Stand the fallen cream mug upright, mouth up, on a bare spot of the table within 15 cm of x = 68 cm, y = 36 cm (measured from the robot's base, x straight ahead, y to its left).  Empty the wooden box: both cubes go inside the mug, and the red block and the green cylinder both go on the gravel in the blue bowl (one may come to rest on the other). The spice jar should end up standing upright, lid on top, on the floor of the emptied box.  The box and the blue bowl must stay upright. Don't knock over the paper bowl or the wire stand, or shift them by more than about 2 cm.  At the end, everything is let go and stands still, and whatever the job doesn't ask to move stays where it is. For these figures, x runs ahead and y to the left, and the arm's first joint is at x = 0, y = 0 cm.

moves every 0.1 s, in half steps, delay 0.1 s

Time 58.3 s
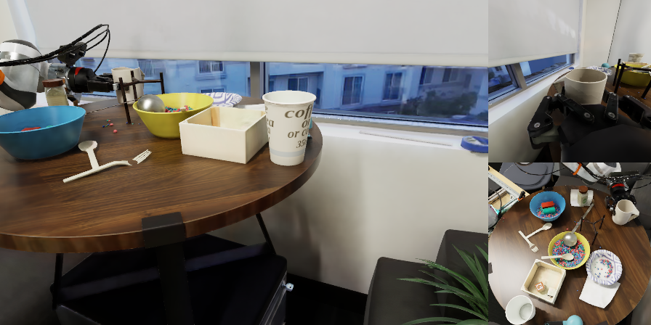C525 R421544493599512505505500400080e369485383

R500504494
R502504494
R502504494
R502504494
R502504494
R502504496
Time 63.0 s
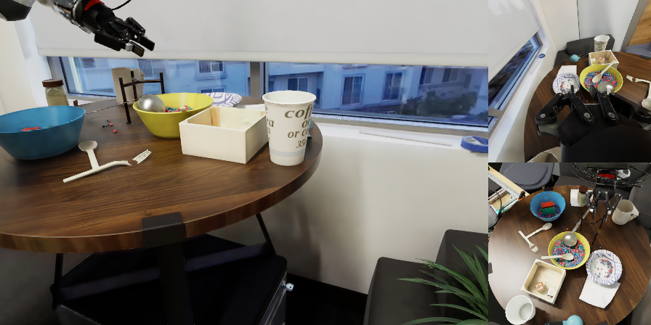C525 R448518452579558479462520410043e389436354

R545512428523518531500
R547512428523518531500
R545512434523518529500
R547512432523518529500
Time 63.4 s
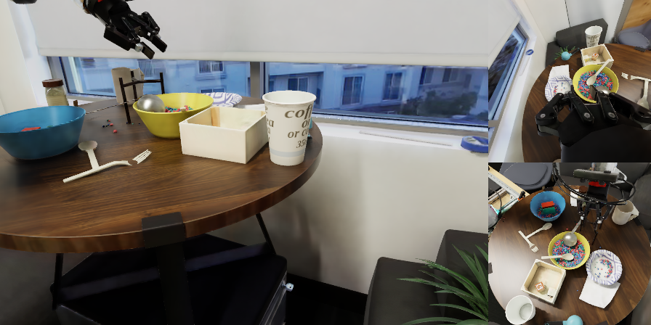C525 R457518441568569477450522416043e393431346

R547512432523518531500
R543510436521518531500
R545508436521516531500
R547506438521516531500
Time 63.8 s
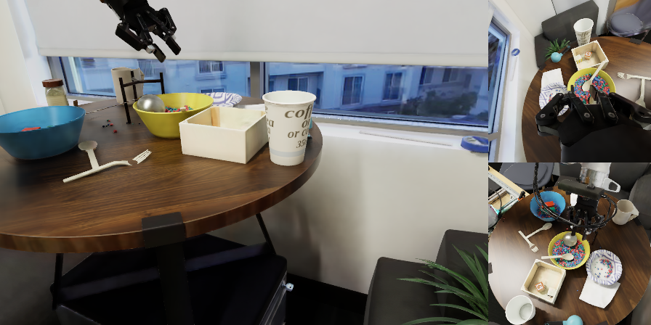C525 R464519431557578476439522424043e396427338

R545506442521514529500
R547504442521514531500
R549504442523514531500
R548504446521514529500
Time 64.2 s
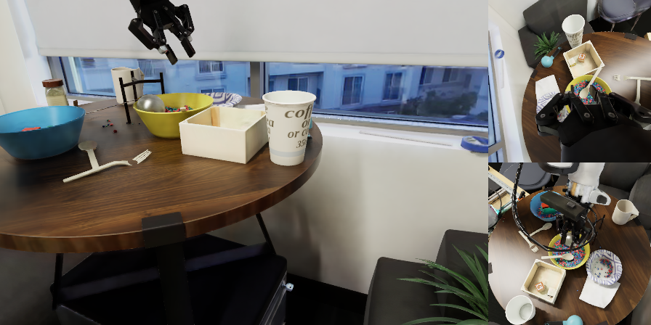C525 R474519420542588478427518434043e399424330

R550502446523514529500
R552502446523514529500
R550502450523514527500
R552510450523514525500
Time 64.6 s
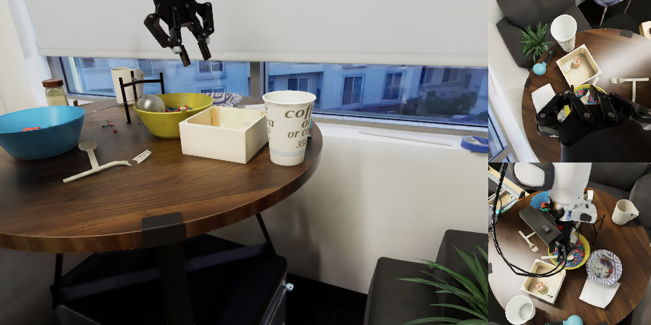C525 R481520410529594482419513443043e401423325

R554518450521514525500
R556526449521514525500
R552544456519510521500
R549554468517506515500
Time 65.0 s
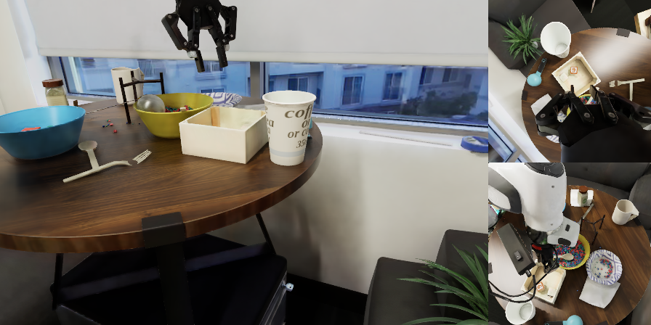C525 R489523400515598488413507452043e403423323

R541560478514504509500
R536558490512502507500
R528544499510500506500
R524538505508500502500
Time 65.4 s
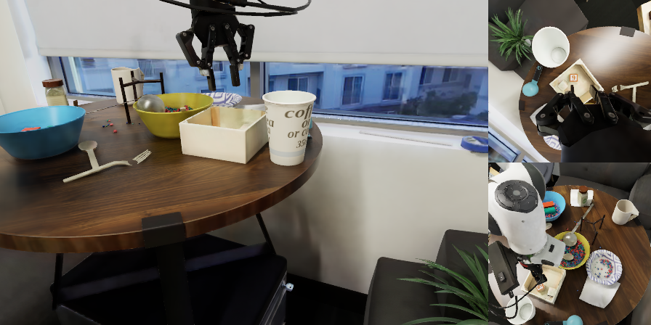C525 R493531395509599491411504455043e405424323

R522532509506498500500
R521530511506498500500
R521528511506498500500
R522526509506498500500
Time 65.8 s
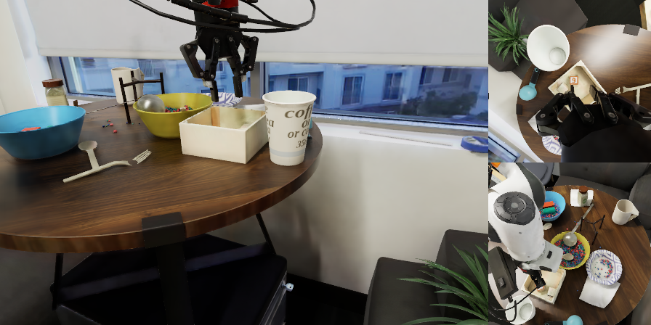C525 R494534394508599492410503456043e406424325

R522526509506496498500
R522526509506496498500
R520524509506496500500
R519518511506498500500
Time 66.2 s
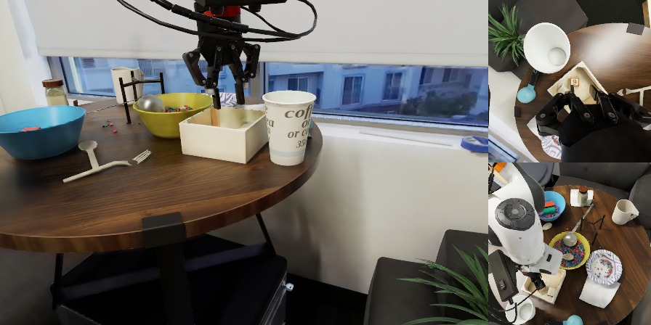C525 R494538393508599492411503455043e407425326

R519512511506498500500
R519508513506498498500
R519506513506496498500
R519506513506496498500
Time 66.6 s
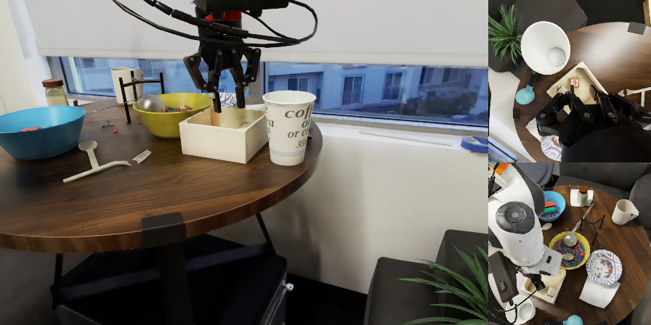C525 R494538393508599492410503456043e407425326

R517506513506496498500
R514506509
R510504506
R506502504
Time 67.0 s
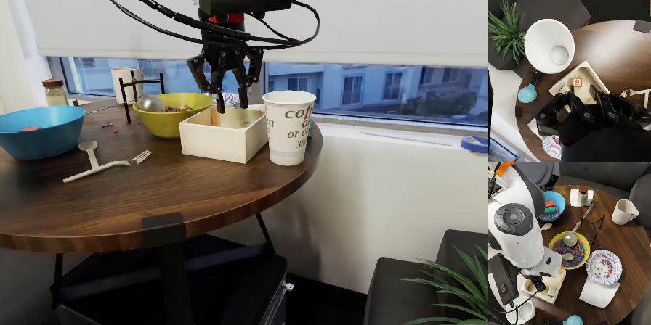C525 R496539394509599494411505454043e408425327

R504498504
R502496504
R502496502
R500496502
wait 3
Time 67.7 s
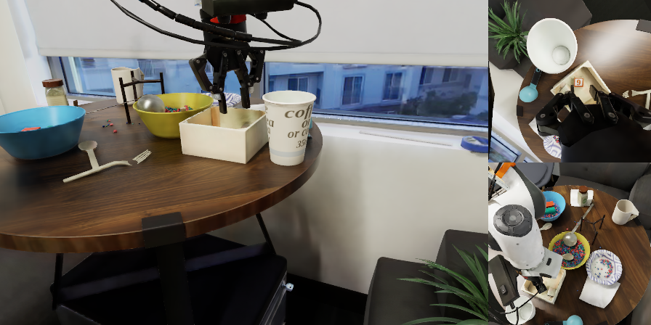C525 R497540395509599495411505454043e409426328

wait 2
R500520500
R502538498500502502500
R502552498
R506554498
R506550496
R504534496
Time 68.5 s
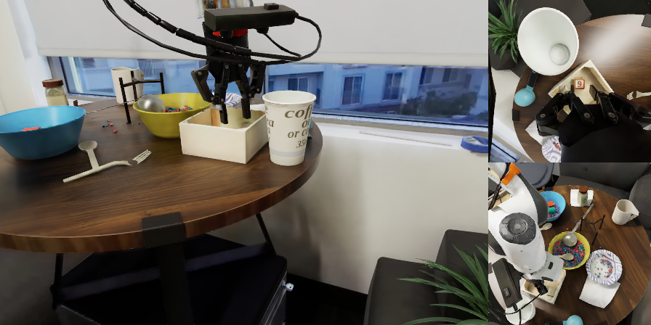C525 R497547395508600494411504455043e410427331

R502528496
R500522496
R500522496
R500522496
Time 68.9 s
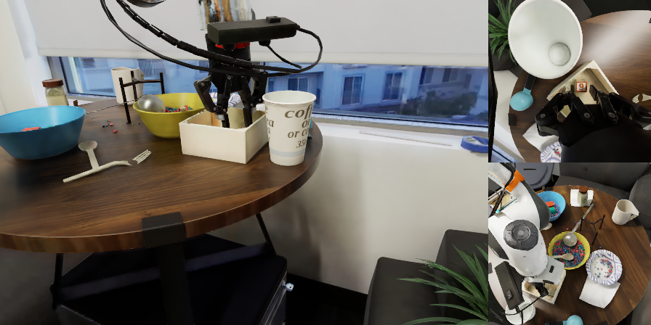C525 R498549395508600494411504455043e411428333

R500522496
R500524496
R498520496
R498516496
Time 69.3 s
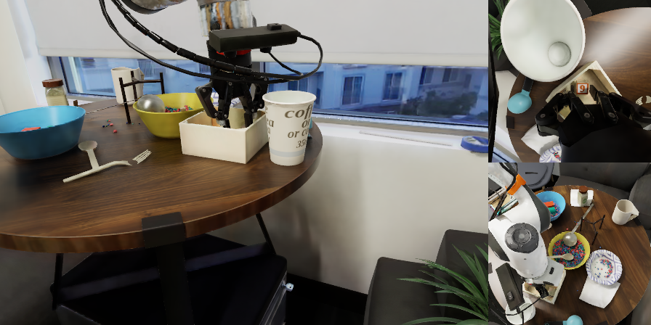C525 R498552395508600494411504455043e412429334

R496510496
R496506498
R496504498
R496504498
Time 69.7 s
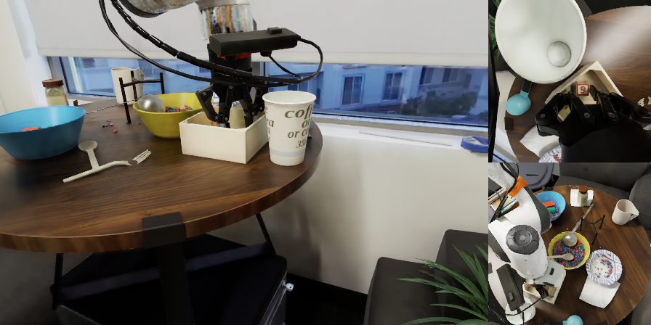C525 R498553395508600494411504455043e412429335

R496504496
R496502496
R496498498
R496496500
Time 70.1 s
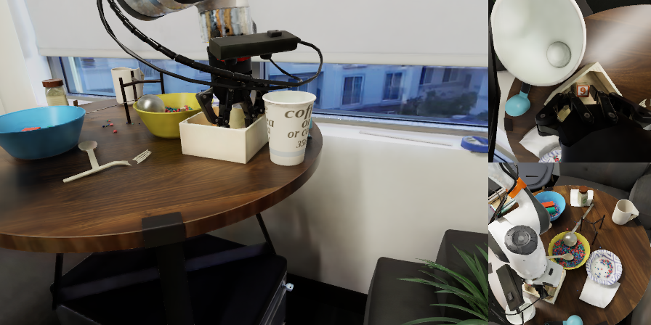C525 R498554394508600494411505455043e412429335

R496494502
R496494500
R496494500
R496496498
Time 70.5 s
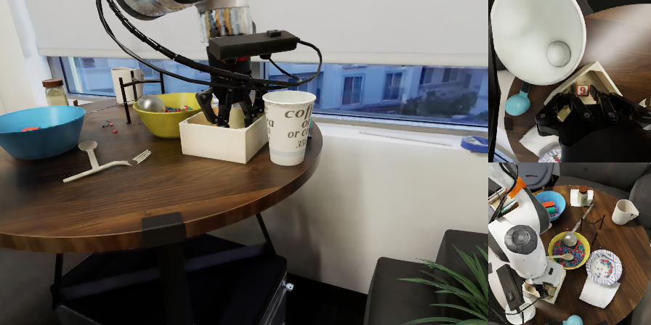C525 R498553394508600495411505455043e412429334

hold
hold
hold
hold
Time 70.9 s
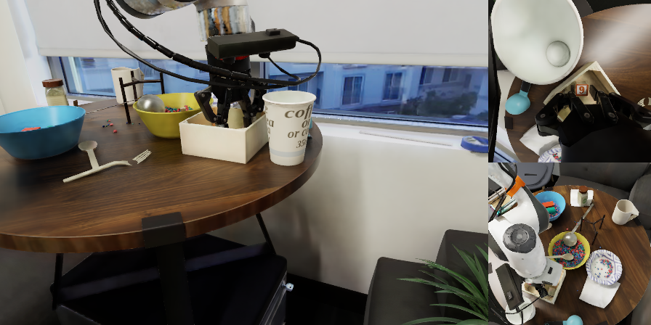C525 R498553394508600495411505455043e412428334

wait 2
R502500500498502500460
R502500500498502500460
R502500500498502500461
R502500500498502500471
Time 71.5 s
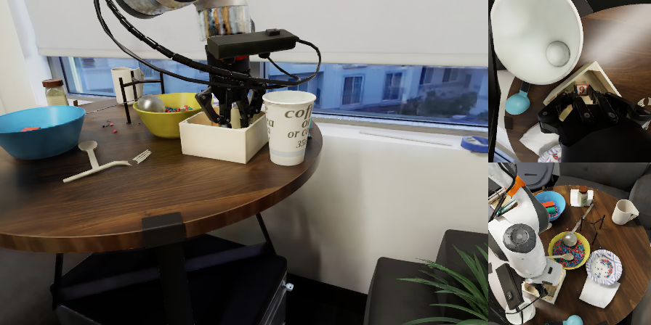C525 R498553394508600495411505455029e412428334

R502500500498502500471
R502500500498502500471
hold
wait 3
R500480502
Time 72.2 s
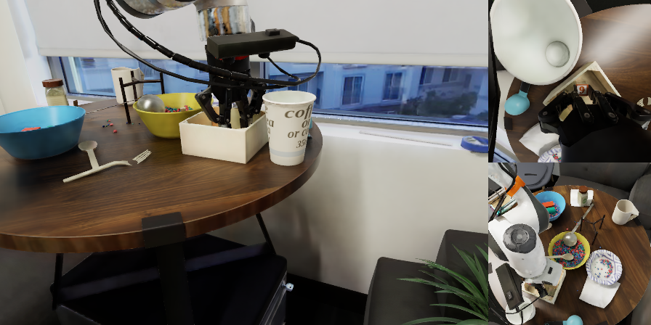C525 R497553394508600495411505455029e411428333

R500458504
R498428504
R496402502
R486378509
